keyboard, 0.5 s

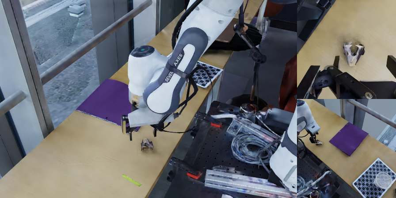R -19 761 735, -2 100 0, -98 -2 -22, 80. Camera 826, 0 63 78, 100 0 0

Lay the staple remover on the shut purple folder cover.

> w2
